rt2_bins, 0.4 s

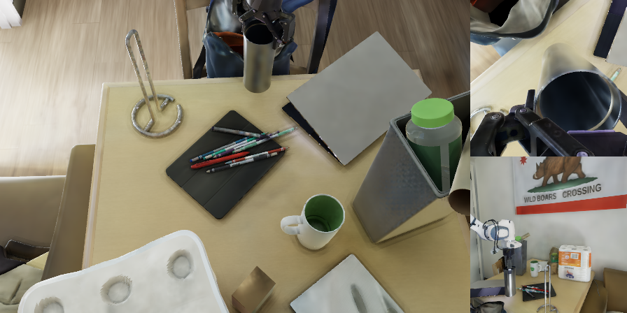R 593 76 233, -2 -1 -100, 46 89 -2, 79. Camera 1281 112 974, -45 -6 -89, -14 99 0

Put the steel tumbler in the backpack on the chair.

0 99 125 140 128 127 128 140
